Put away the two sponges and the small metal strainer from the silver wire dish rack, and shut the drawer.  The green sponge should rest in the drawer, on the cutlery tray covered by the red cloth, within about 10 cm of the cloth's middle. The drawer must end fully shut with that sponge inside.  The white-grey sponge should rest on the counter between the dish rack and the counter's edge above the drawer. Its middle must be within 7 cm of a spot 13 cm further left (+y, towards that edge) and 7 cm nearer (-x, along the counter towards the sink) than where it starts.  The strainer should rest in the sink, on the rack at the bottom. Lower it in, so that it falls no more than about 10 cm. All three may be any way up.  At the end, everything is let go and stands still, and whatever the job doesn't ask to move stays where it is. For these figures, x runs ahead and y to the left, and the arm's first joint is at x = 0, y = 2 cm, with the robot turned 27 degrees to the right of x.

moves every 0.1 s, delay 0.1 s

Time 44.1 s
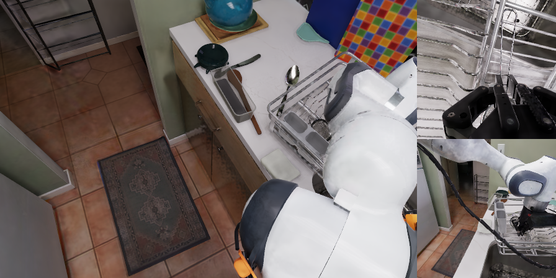C558 R599683358487599504437495423016e535584264

R498501501
R498501501
R498501501
R498501501
R498501501
R498492501
R499483501
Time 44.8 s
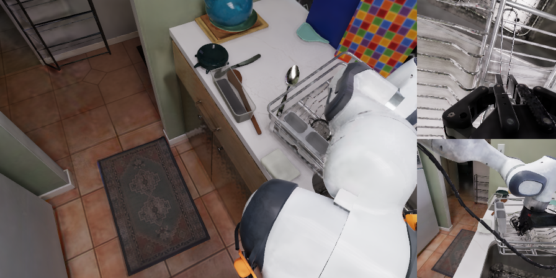C558 R599683358486599505437495422016e535584264

R501463501500500499490
R505444501500501497490
R509421499500502495490
R511404496500503493490
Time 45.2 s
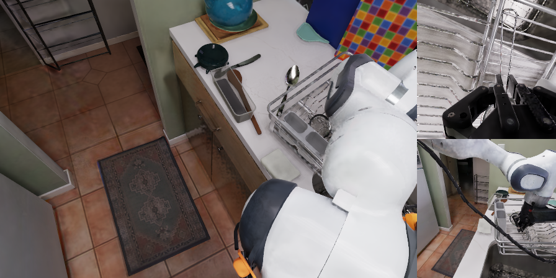C558 R598677360485599505439495421016e535583264

R517402484499510491490
R523406473498517489490
R528431459496525489490
R531453450495530489490
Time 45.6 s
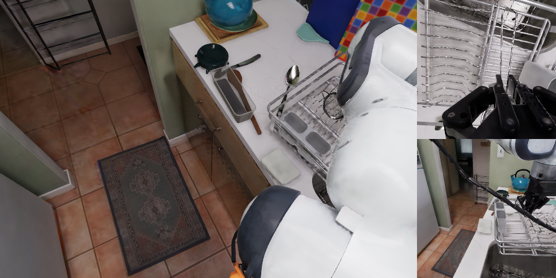C558 R602652359491599507433499426016e533579259

R532474444494533490490
R530488441494534491490
R528493441494534491490
R527493443495534491490
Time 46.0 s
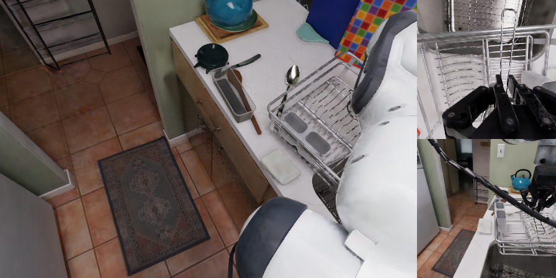C558 R611644346500600502414501449016e532575254

R521492453497528491490
R516491463498522492490
R510491475499514494490
R506491483500509494490
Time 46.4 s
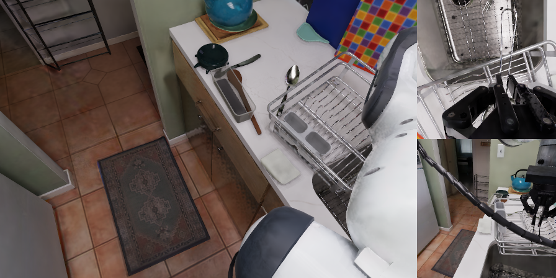C558 R616645335503600496404502472016e531573250

R505491488501506495490
R504491489501504495490
R505490489501503495490
R505490489501503495490
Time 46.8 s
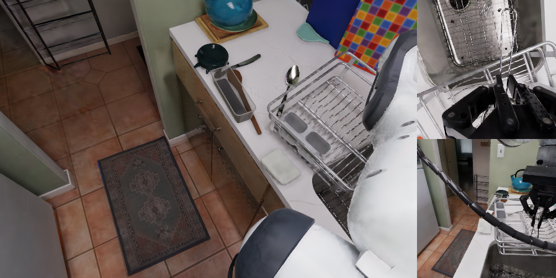C558 R616645334504600496403502475016e531573249

R503490490501503496490
R501493493501502497490
R500496496
hold
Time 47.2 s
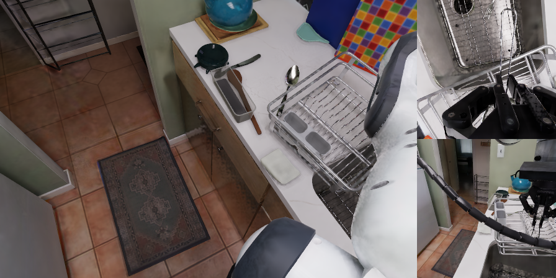C558 R617642331508600496403507478016e530571246

R500502501
R501503502
R502502502
R503501502
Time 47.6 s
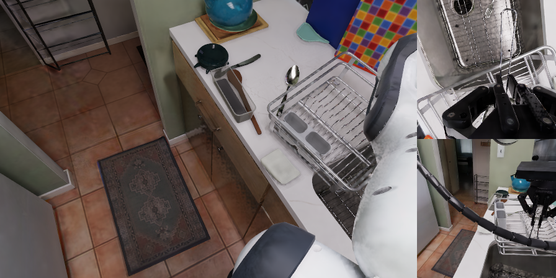C558 R617642331508600497403507478016e529570245

R503500502
R503500502
R503500502
R503500502
R503500502
R506501497500503501490
R508501492500506502490
R515502479501514504490
R520503469502521506490
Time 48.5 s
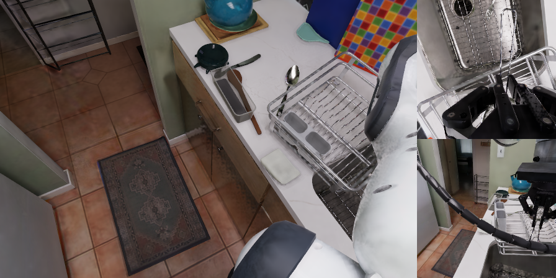C558 R618643329508600496402507481016e530571245

R522505460503526509490
R521508455504529511490
R518515454506530512490
R516522455507530512490
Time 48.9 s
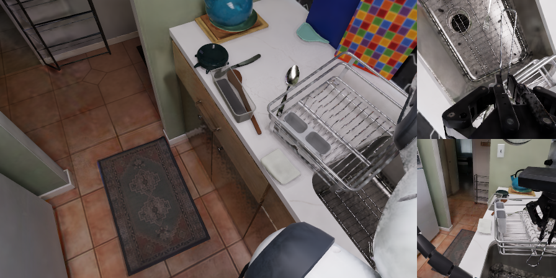C558 R628644318504600497400504507016e532571243

R510541464508527513490
R507558472510525513490
R501575488511518511490
R496586499511512510490
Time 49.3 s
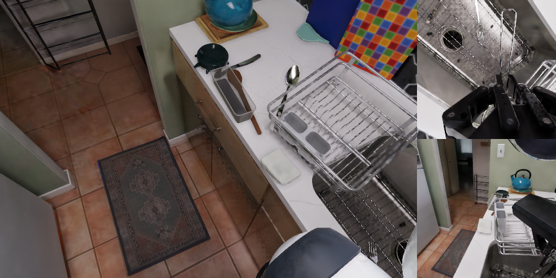C558 R634655306494600504406493533016e535571242

R492590508510507509490
R490590512510503508490
R491589512510502507490
R493587511511501507490
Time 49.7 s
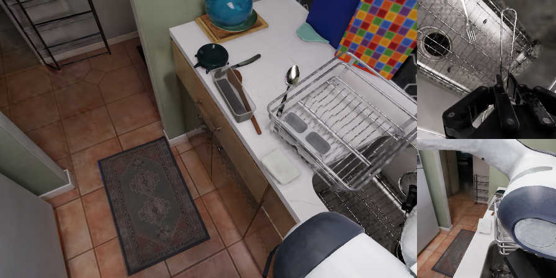C558 R633682306487598513410483540016e540575248

R494586510511501507490
R496585510511501507490
R497583511511501506490
R497582511511501506490
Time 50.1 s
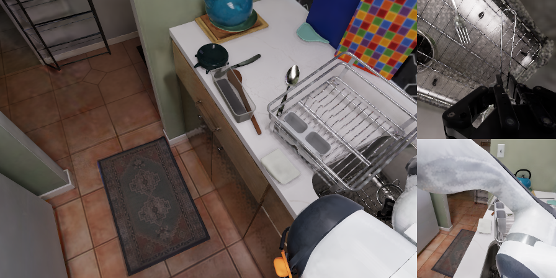C558 R631708308481596521412474540016e547584256

R498568511509501504490
R501555512508500503490
R503539513506500502490
R503528514506500501490
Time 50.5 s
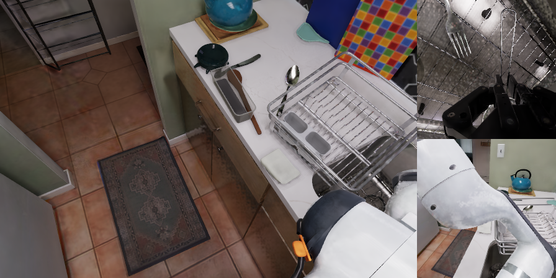C558 R629730309477594526414468540016e556594262

R503515512505500500490
R503506510505500500490
R502500509505500500525
R502496508505500500525
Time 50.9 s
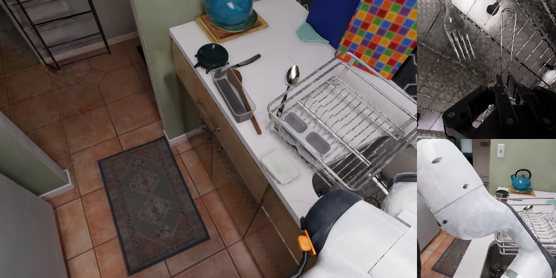C558 R630737310477594526414467539016e558598264

R502496507505501500525
R501497506504501501514
R500497504503500501505
R499498502
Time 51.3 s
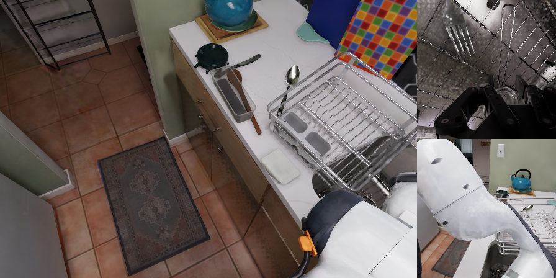C558 R630736312477593529414467539041e559598264

R498498501
R497498501
R497498501
R498498500
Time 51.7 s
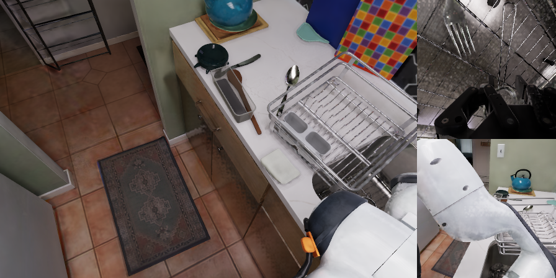C558 R631736312477593530414466538040e559598263

R498498500
R499498499
R498498499
R498498499
R498498499
R500491497
R502484494
R504467491499500499500
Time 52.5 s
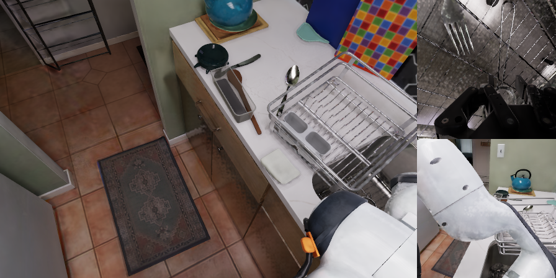C558 R631735312477592530414466538040e559598263

R504453488497500499500
R501435487494499497500
R495423488491499496500
R491419490490499495500
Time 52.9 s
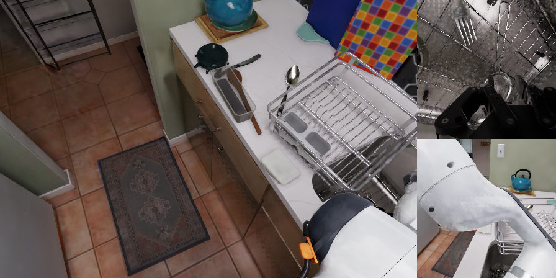C558 R634722311478593529413468537040e556592259

R487420491490500495500
R487438491492500496500
R488456490493501497500
R491479489494501499500
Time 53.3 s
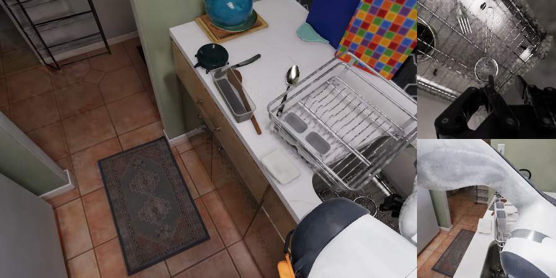C558 R634699311483596523411475537040e547581253

R493495490495501500500
R495503491495501500500
R497506492495501500500
R497504494496501499500
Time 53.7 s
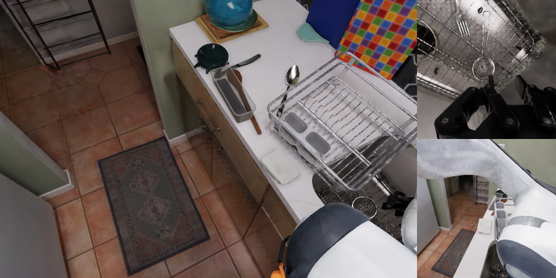C558 R632694310483596522411475538040e544579251

R498503495496501499500
R499502497497501499500
R500501498
hold
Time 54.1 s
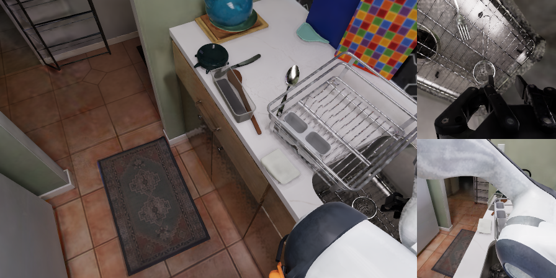C558 R631695308483597519411477539040e544579251

hold
hold
hold
hold
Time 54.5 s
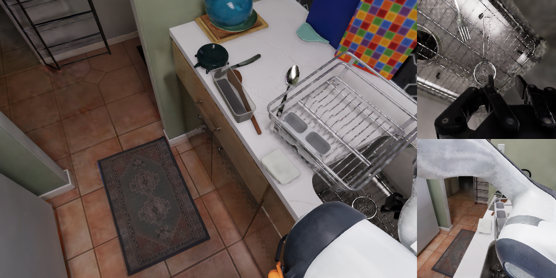C558 R631695308483597518411477540040e544579251

hold
hold
hold
hold
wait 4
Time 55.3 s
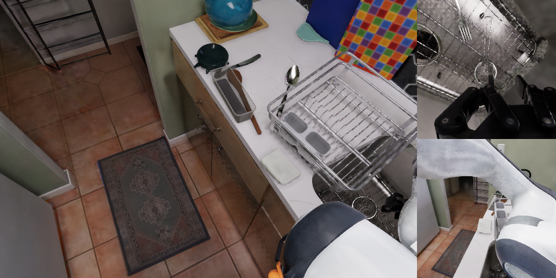C558 R632695308484597519411478540040e544579251

hold
hold
hold
hold
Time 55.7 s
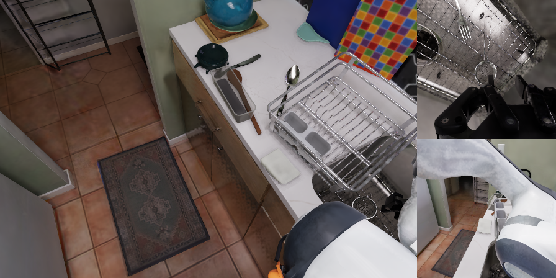C558 R632695308484597519411478540040e544579251

done
